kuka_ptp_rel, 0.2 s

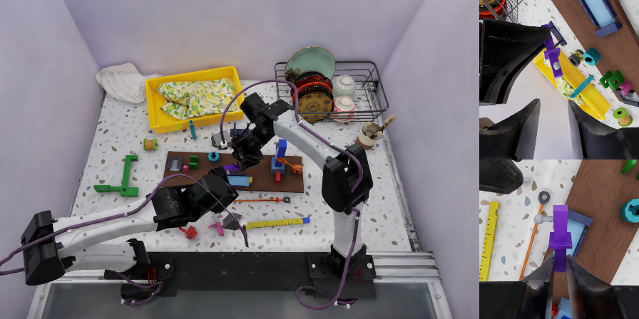R joints 36 114 99 -65 -40 -68, 281 3 132, -27 60 -75, 94 33 -8, 12. L joints -65 65 46 -25 -25 88, 225 63 188, 65 -41 -64, -32 61 -73, 32. Camera -159 8 966, 49 -1 -87, 0 -100 1

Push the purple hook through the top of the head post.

R: PTP_REL {A1 0.00, A2 0.03, A3 0.08, A4 -0.03, A5 0.00, A6 -0.02}
R: GRIP(0.0)
L: GRIP(31.8)
